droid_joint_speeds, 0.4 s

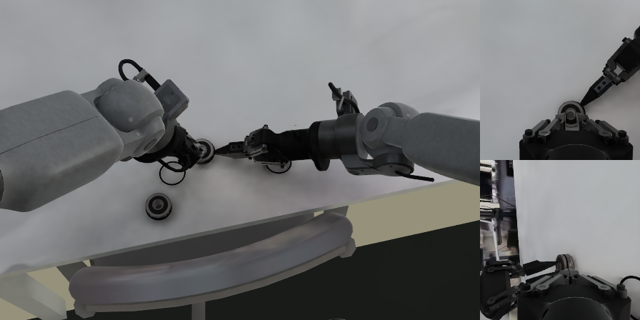R joints -1 53 -85 58 146 -25 -30, 543 -31 21, 28 85 -44, -14 -42 -90, 1. L joints -26 -77 106 -68 -95 24 8, 551 1 31, 19 -34 -92, -86 -50 1, 19. Camera 119 26 1093, 35 -8 -93, -22 -98 0

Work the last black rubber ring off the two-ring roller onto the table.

[0.01, 0.01, -0.01, -0.01, 0.01, 0.00, -0.02, 1.00, 0.00, 0.00, 0.00, 0.01, 0.00, 0.00, 0.01, 0.90]
